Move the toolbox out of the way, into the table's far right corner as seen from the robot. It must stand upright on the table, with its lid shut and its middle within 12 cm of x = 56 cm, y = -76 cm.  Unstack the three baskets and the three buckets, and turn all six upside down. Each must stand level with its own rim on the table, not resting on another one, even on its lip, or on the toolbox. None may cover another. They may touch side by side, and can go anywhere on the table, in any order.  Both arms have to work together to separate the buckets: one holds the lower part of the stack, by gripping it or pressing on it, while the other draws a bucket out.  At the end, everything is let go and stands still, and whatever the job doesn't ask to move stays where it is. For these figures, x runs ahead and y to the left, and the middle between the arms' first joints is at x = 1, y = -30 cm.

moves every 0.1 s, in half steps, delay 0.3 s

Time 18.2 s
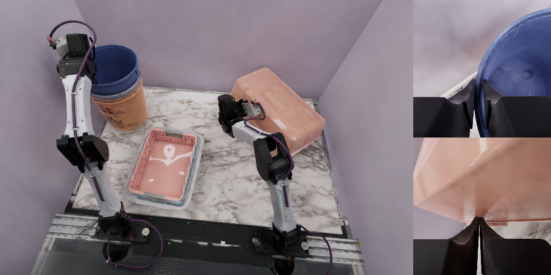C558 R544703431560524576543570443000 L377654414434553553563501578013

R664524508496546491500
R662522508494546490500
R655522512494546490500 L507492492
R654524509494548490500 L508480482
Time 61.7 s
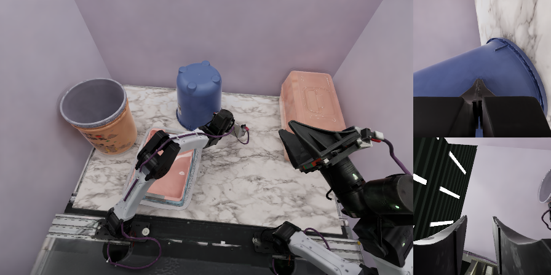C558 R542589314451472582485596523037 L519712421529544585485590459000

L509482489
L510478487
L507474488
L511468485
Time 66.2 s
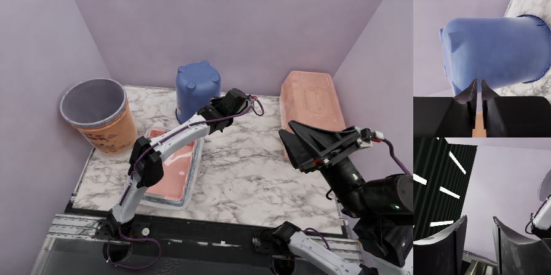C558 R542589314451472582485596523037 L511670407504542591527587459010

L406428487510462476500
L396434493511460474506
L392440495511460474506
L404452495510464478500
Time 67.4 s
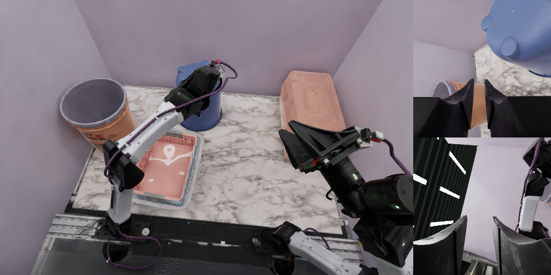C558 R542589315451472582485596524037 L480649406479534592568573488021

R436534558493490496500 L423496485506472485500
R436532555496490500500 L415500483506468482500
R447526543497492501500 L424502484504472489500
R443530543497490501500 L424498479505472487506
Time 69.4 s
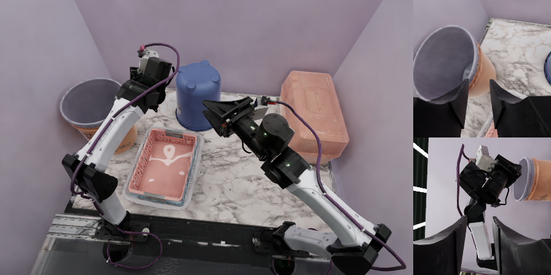C558 R500618351438493578498600507037 L437646395448538576584536540033

R450522534500494504505 L430512453500468493506
R442522540501494505500 L423514449501464491500
R451514532501494505500 L433514456499470495500
R451512529503494506500 L437512454500470493500
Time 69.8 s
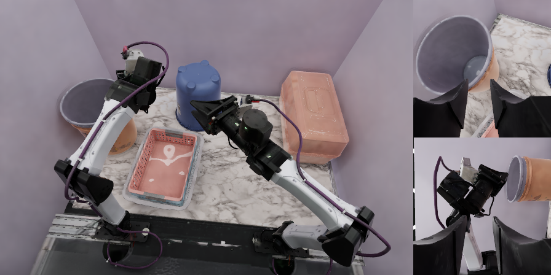C558 R492626358436498577501600503041 L429645390442540571582528550039

R451504529504494509500 L436512451500470493500
R442504536506494510500 L428516449501466491500
R452504530504494509500 L440516456499472495500
R452514530502494508500 L444518456500472493506
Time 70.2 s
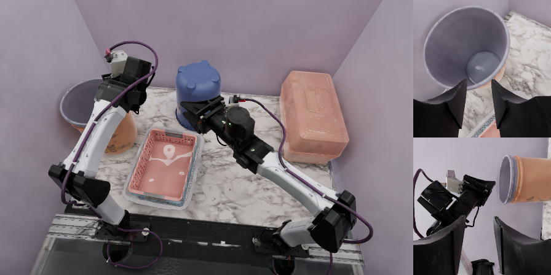C558 R484634363435502576504600500042 L422645386437543565577522560039

R452512530502494508500 L446522454498472492506
R442510536504494509500 L438528452497470489500
R452506530502494508500 L448526458496476491500
R451516529500494507500 L451526457496476491500
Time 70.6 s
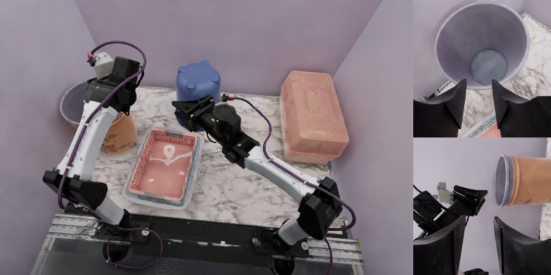C558 R477640369433504574505600499042 L414645381432545558569515570042

R450516531502494508500 L453526457497474489500
R441516538504492509500 L447532453498470487500
R452514527502494508500 L455530458496476491500
R451522529500494507500 L458530457497476489506
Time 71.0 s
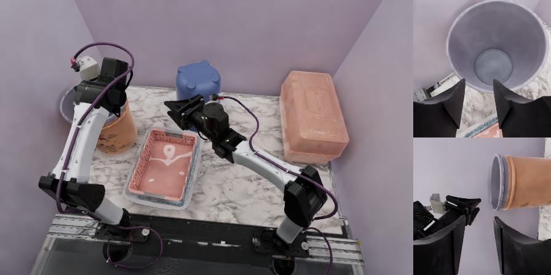C558 R468647375432505573506600498042 L405646376428548550560508580044

R449520528502494508500 L459528455497476489506
R439516537504492509500 L452532451498472487500
R452514527504494509500 L462530457494476490500
R453524528500494507505 L478526471494486494500
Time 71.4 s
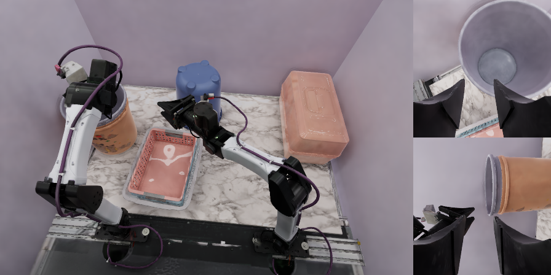C558 R461654380430507571507600497042 L399647372426551543551502586048

R452524527502494508505 L490522481492492498500
R440522535504494509500 L495518485491496499500
R452518527502494508500 L492518486490496501500
R453532526500494507500 L492516486490496501500
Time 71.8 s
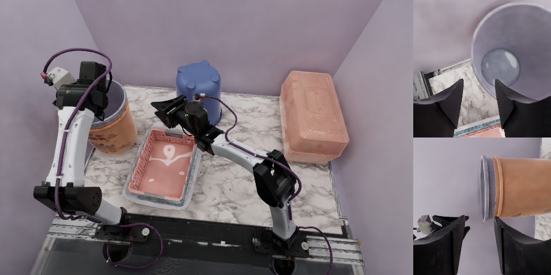C558 R454661385429508570507600496044 L395649368425554537543498590050

R453532526500494507500 L494514487492496502500
R447530532502494508500 L494510490495498501500
R455526525502494508500 L497506494
R463530520500494507500 L495500497
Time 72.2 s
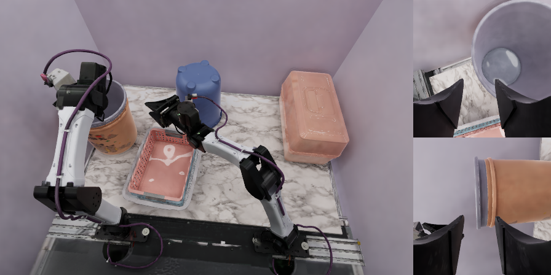C558 R446668391427507568506600496046 L394651367425556535542499591050

R470522515500496507500 L497494498
R471510513502496508500 L497494501
R475508511502496508500 L499496502
R477508508502496508500 L499496502
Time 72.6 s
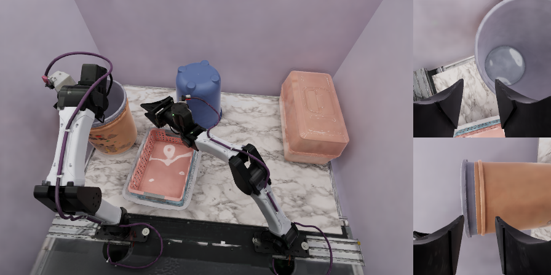C558 R439676395426508567506600496046 L394652366425556534541501591050

R481508505502496508500 L499496502
R484504504502496508500 L499496502
R485502505502496508500 L499496502
R485498505502498508500 L499496502
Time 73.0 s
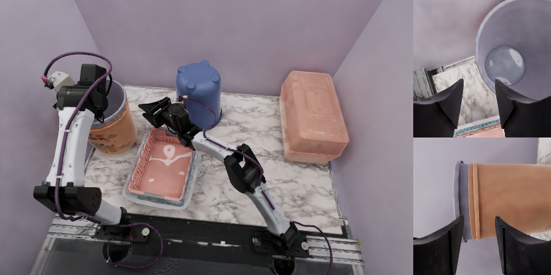C558 R437679397426507566506600496046 L394652366425556534541501591050

R485498505502498508500 L499496502
R489496503501498505500
R490494501501498505500
R493490500501498505500
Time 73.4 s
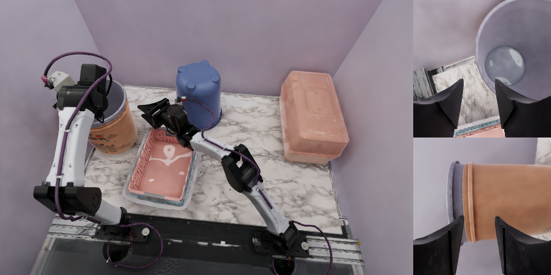C558 R435681398425506566505600496046 L394652366425556534541501591050

R496492500501498505500
R496494500
R496498500
R496498500
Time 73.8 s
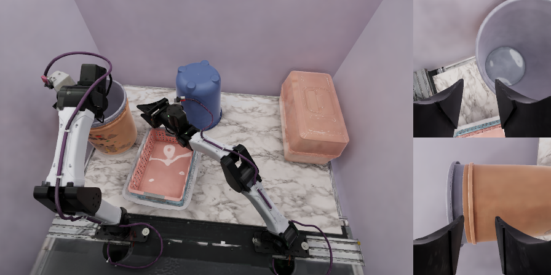C558 R434681399425505566504600497046 L394652366424556534541501591050

R498496499
R498494499
R501492498
R500494500
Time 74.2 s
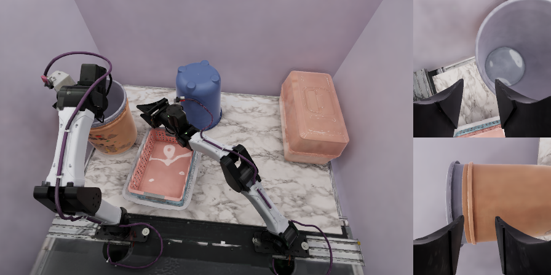C558 R434682399424505565504600496046 L394651366424556534541501591050

hold
hold
hold
L482514508
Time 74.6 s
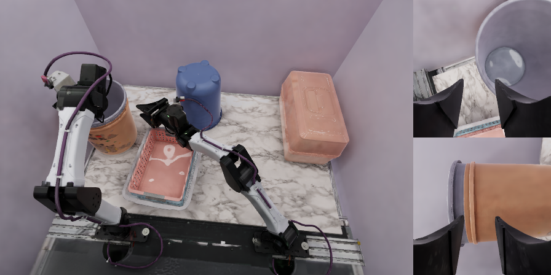C558 R434681399424504565503600497046 L394651366424556534541501591050

L462528513
L446544517498498499500
L445556523
L454558536498506496500
L461562540498508496500
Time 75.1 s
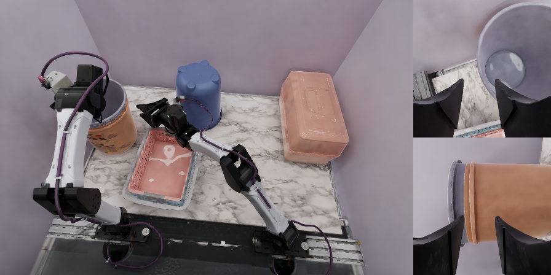C558 R434681399424504565503600497046 L388653366422554532538501592050

L464558539500510496500
L464556539503510495500
L467552536503510495500
L473548535503508495500
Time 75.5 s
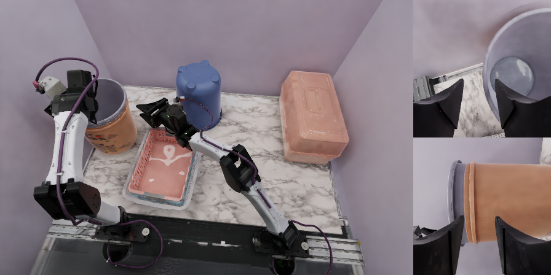C558 R434681399424504565502600497046 L381660368421555529537503593050

L481542533503508495500
L483544529501508494500
R487494490498498499500 L490542524499508495500
R474488480498496499500 L497538521497508494500
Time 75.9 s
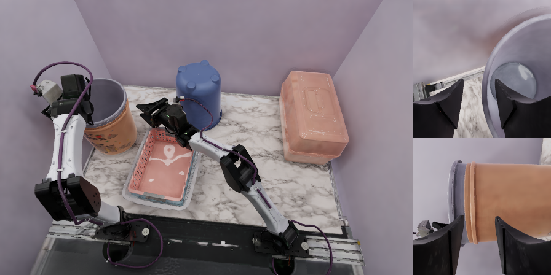C558 R434681399424504565502600497046 L375665371422554530537502593050

R462484471498494499500 L503534518497508494500
R456492465497492498500 L504534516495506493500
R458508464494492494500 L505534512495506493500
R463520469493492492500 L505536512495506493500
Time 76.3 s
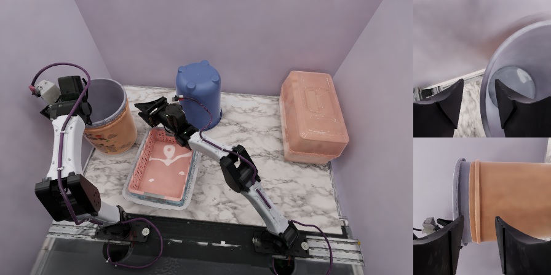C558 R431676397423501564500600499046 L372666372422553532538500592050

R470528471493494492500 L504534509494504494460
R471528470495494493500 L502524508496502495460
R473528466494494494500 L501512505498502496461
R473526463494492494500 L500504500498500499487
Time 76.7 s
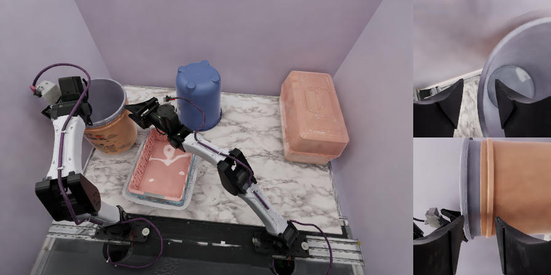C558 R425673391420500560500600500046 L373668373423554533540500592044

R480526475494494494500 L501504498498500499487
R482526476495496493500 L499502497497498501488
R483526481497496494500 L499502495
R487524483496496495500 L499502495
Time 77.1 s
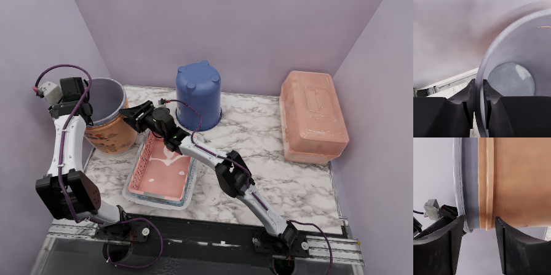C558 R420673385418501557500600499046 L373670375424556534541500591013

R487522486496496495500 L499502495
R487520495496498495491 L499502495
R487520502496500495491 L499502495
R484522507497500494483 L499502495
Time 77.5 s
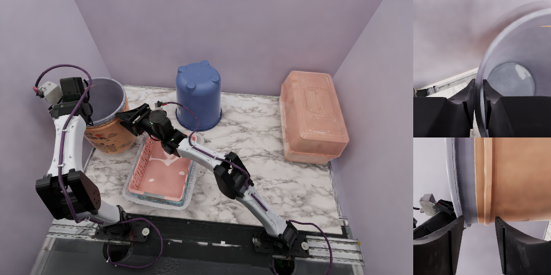C558 R418674382417501555501600498046 L373670375424556534541500591013

R484530507495500493489 L499502495
R485534505495500493478 L499502495
R489540503494500490485 L503502495
R493542500494500490486 L505502496
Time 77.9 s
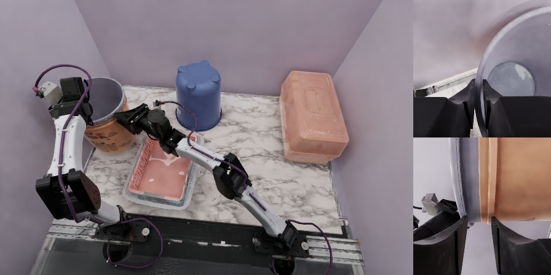C558 R416672382417499555499600500028 L373670375424555534540499592012

R493548500493500489495 L505502496
R493550500493500489495 L505502496
R493548500493500489500 L505502496
R496532502496500491500 L505502496
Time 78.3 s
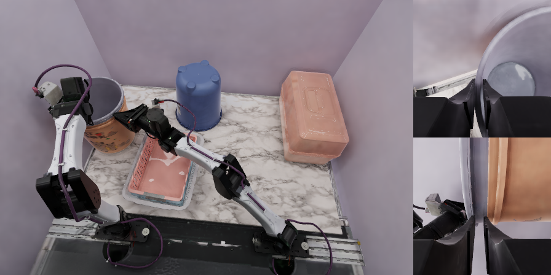C558 R416670383416498555498600500010 L372670375423555533539500592012

R501510503 L505502496
R502490504 L504500498
R503480502 L504500498
R503480502 L504500498
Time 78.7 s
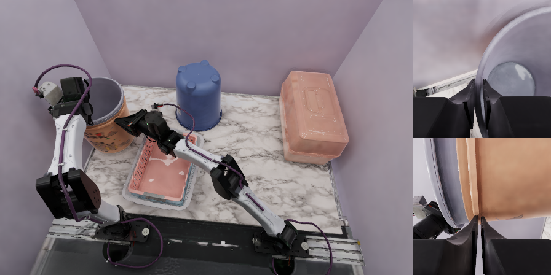C558 R414679382416505554504600496003 L372670375423555533539500592012

R503486502 L504500498
R503488502 L504500498
R503488502 L504500498
R503488502 L504500498
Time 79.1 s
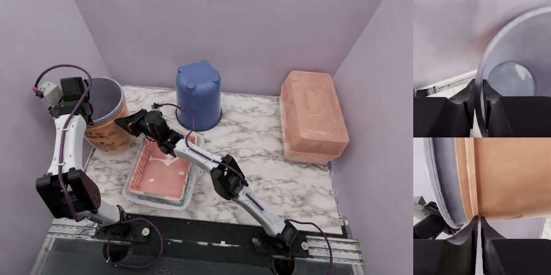C558 R414678382416505554504600496003 L372670375423555533539500592012

R503488502 L504500498
R503490502 L504500498
R502490501
R502490501 L502500497
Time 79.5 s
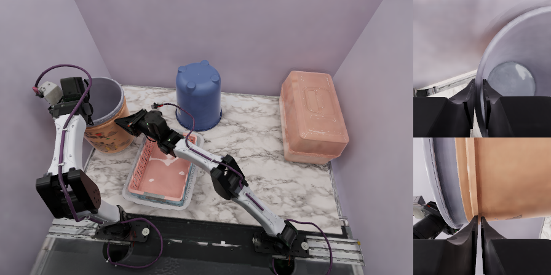C558 R414678382416505554504600496003 L372670375423555533539500592012

R501490498 L502500497
R500490500
R501490498
R500490500 L500500496
R502490501 L500500496
R502490501
R500490500
R501490498
R515490490
R531492483
R544494491499504502507
R549480503502506504507 L498502503
R549470531503508506518 L495502509
R553484556501512505513 L494502510
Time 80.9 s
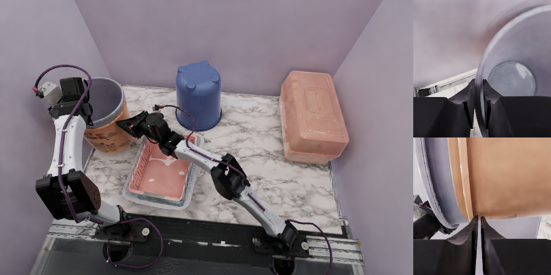C558 R416681381416507554506600496004 L373670373424556533540501591012

R543500553499510502509 L494502510
R541516554497510498514 L495502509
R532522544495508497513 L497502510
R527526537494508494509 L497502510
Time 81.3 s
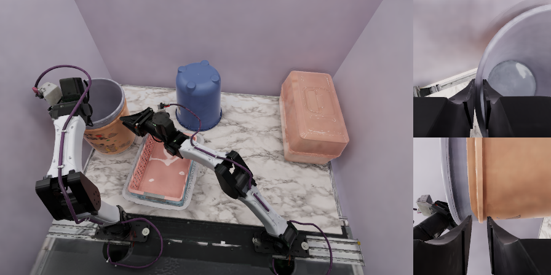C558 R422676384418502557501600499022 L373670373424556533541501591012

R519528527494506494500 L496502507
R519530527494506494513 L494502506
R519530527494506494513 L496502507
R518532529494506494510 L496502507
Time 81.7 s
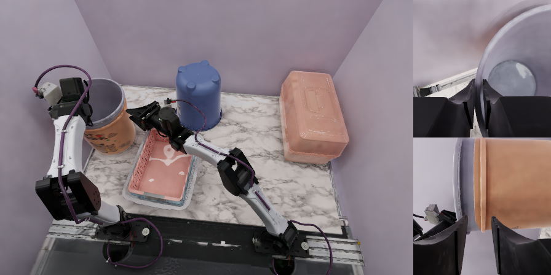C558 R427676390420501560500600499035 L373670373424556533541501591012

R518532529494506494500 L496502507
R518532529494506494500 L496502507
R516534528494506494500 L497502505
R514534527493506496500 L497502505
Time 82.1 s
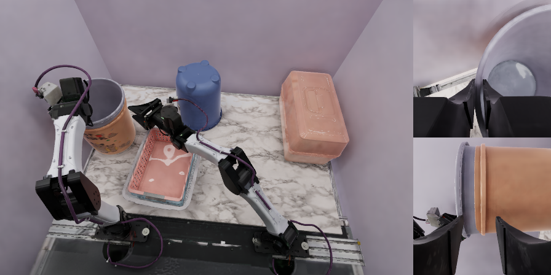C558 R429676393421501562500600499048 L373670373424556533541501591012

R511534525493504496500 L497502505
R509534521494504494500 L497502505
R506534517493502496500 L497502505
R504536514494502494500 L498502503
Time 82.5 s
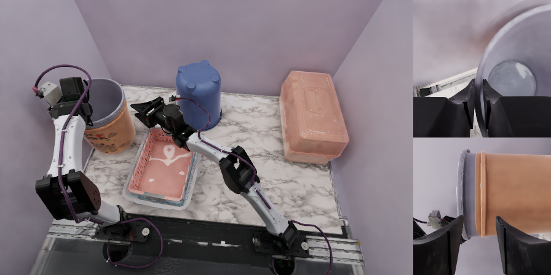C558 R430676395422501563500600499048 L373670373424556533541501591012

R502538513494502494500 L498502503
R502538513494502494500 L498502503
R502538513494502494500 L496502502
R502536513494502494500 L496502502
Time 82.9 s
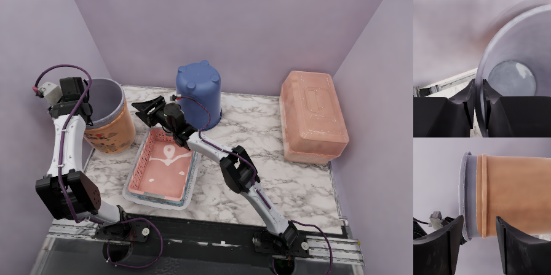C558 R431675396423500563500600500048 L373670373424556533541501591012

R501536510494502494500 L498502503
R499536506494502494500 L498502503
R498532503493500496500 L498502503
R498520499495500497500 L496502502
R498510499 L498502503
L498502503
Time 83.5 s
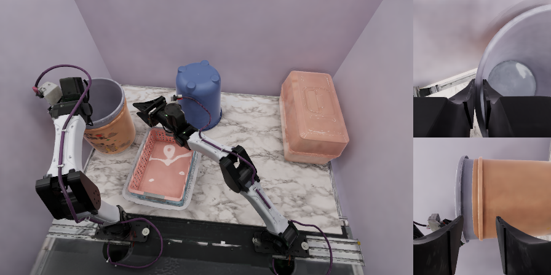C558 R431678398423502564501600498048 L373670373424556533541501591012

L498502503
L498502503
L498502503
L498502503
